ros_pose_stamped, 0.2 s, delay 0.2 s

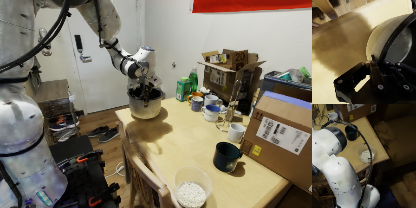R 543 225 131, 7 18 -98, 46 86 19, 13. Camera 123 -473 573, 51 72 -47, 82 -57 3
pose: {position: {x: 0.5426, y: 0.2254, z: 0.1308}, orientation: {x: 0.242, y: 0.965, z: 0.096, w: 0.014}}
gripper: {position: 0.0129}

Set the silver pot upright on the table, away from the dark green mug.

pose: {position: {x: 0.5430, y: 0.2210, z: 0.1160}, orientation: {x: 0.245, y: 0.964, z: 0.100, w: 0.025}}
gripper: {position: 0.0000}
